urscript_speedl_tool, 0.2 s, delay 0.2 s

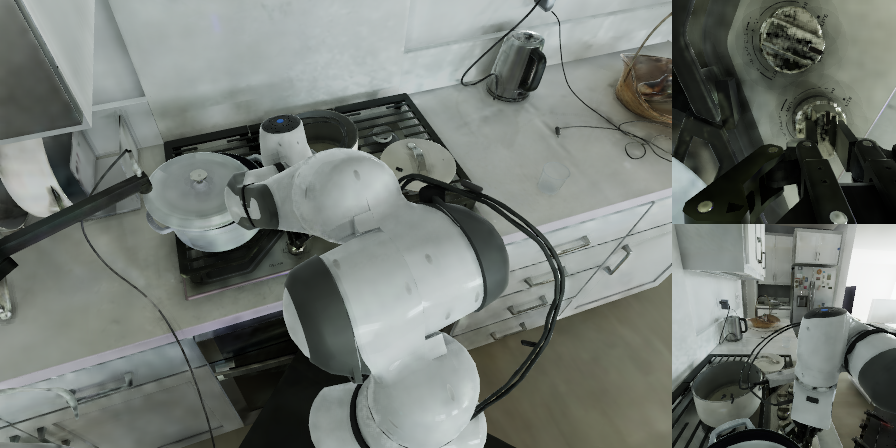R -95 830 624, 1 100 2, 68 1 -74, 16. Camera 880, 0 78 63, 100 0 0

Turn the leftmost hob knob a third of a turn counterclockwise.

speedl(in_tool([0.000, 0.000, 0.000, 0.00, 0.00, 0.01]), a=5)
rq_move(255)
